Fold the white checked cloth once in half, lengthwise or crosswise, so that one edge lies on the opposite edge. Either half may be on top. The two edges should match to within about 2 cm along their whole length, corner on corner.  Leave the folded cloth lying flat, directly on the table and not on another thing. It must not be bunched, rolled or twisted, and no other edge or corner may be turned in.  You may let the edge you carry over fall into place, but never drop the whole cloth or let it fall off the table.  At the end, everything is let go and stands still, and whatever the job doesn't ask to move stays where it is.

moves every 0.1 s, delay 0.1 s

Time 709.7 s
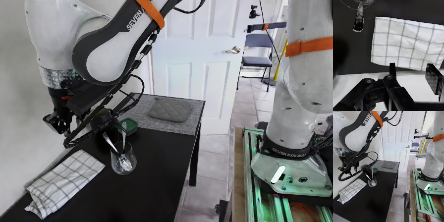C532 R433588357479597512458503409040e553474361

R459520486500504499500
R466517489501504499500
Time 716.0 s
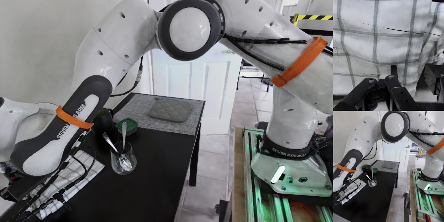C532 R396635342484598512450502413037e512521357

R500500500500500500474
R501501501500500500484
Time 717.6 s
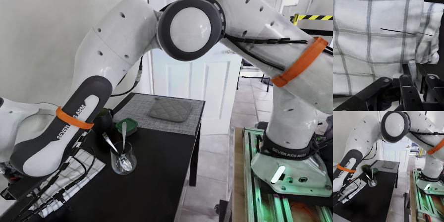C532 R396635341484598512452503412009e512521357

R517483494499492500491
R516476499499494500491
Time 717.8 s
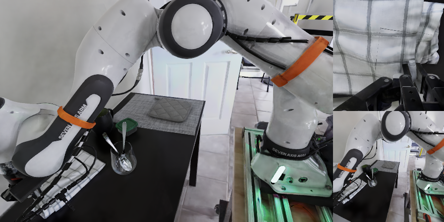C532 R397634340483598512454503411009e513519356

R515467506499495500491
R515460511499496500491
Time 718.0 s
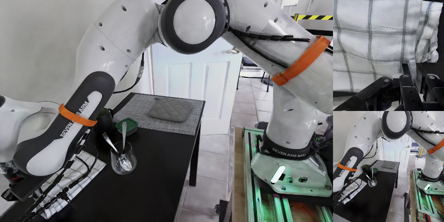C532 R399632340483598512456503410009e514517357

R517454515499496500491
R520450516498497499491
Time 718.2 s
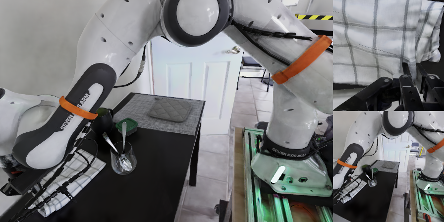C532 R399628342482598512456503410009e515513358

R523447517498497499491
R526445518498497498491
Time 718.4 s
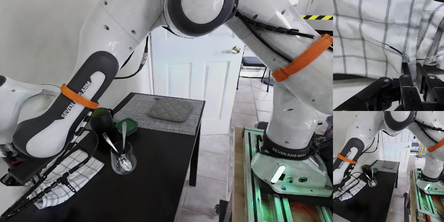C532 R399622345481597512456503410009e518509359

R529447519498497497491
R531450520498497497491
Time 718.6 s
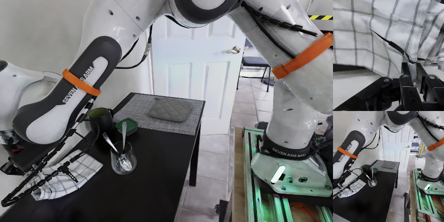C532 R400614348481597512457503410009e520504361

R530460518498497497491
R529470516498497497491
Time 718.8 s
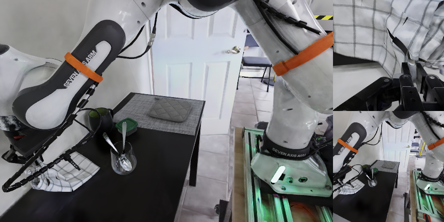C532 R402609351481597512457503410009e523500362

R525481509498497497491
R520489502497497497491
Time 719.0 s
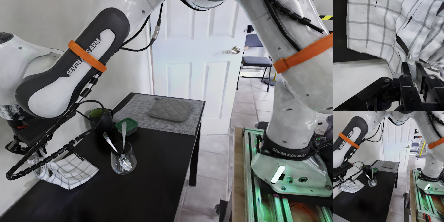C532 R405604355481597513457503410009e526496363

R516493496497498497491
R513494494497498498491
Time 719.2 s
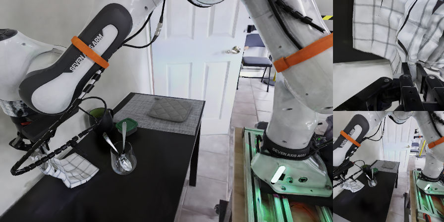C532 R406603357481597513457504410009e527495364

R512494494497498498491
R511493495497498498491
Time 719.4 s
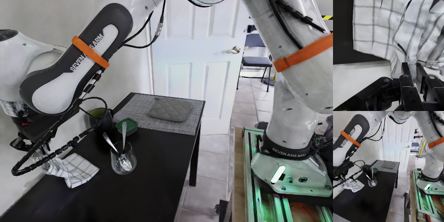C532 R407604356482598512457503410009e528494364

R509493497498498499491
R507494499
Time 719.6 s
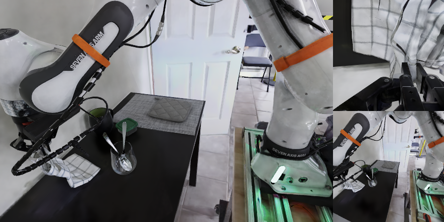C532 R408603355482598511458502409009e528494364

R504496500
R502499500
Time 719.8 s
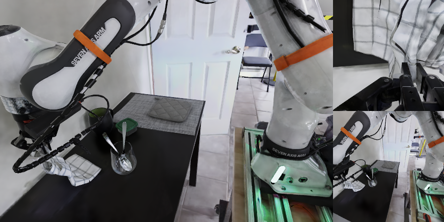C532 R409602355483598510458502409009e529493364

hold
R499502500
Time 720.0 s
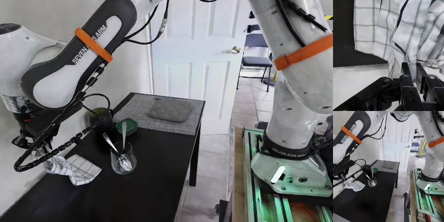C532 R410601355483598510459502409009e530492364

R498502500
R497501500
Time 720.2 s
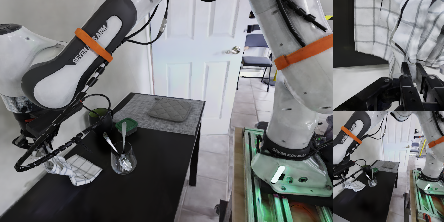C532 R410601355483598510459502409009e530492364

R497501500
R497501500
R497501500
R497501500
R497501500
R497501500
R497501500
R497501500
R497501500
R497501500
R497501500
R498501500
hold
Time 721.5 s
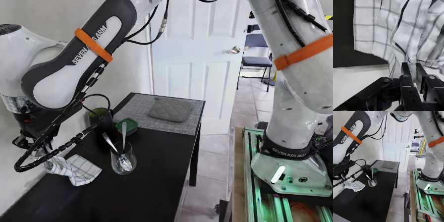C532 R409602355483598510459502409009e530492364

hold
hold
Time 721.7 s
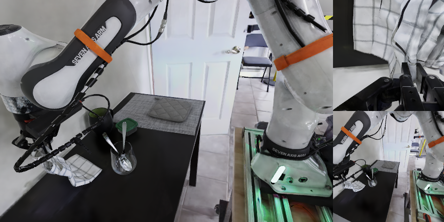C532 R409602355483598510459502409009e530492365

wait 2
R503502506
R506505513
R510509522
R514512529
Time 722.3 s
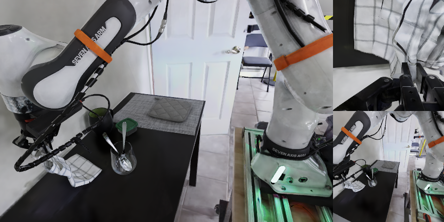C532 R409602357483598510458502409009e529492365

R517515532
R520516532500498500491
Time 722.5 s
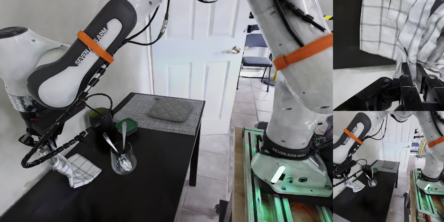C532 R410604361484598510458502410009e530492366

R522515530499498500491
R523513529498498500491
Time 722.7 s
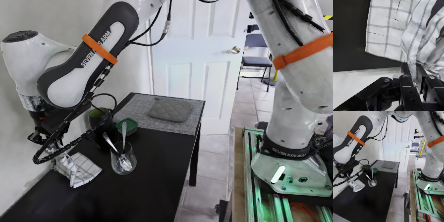C532 R412607366484598510458503409009e530492368

R524511528496498501491
R525510528495498502491
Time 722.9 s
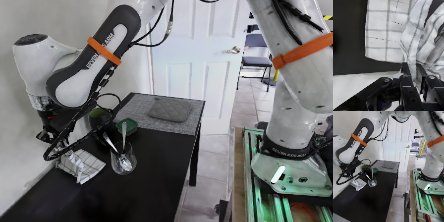C532 R414610370485598509458502409009e530492370

R526509528494499502491
R527508527493499503491
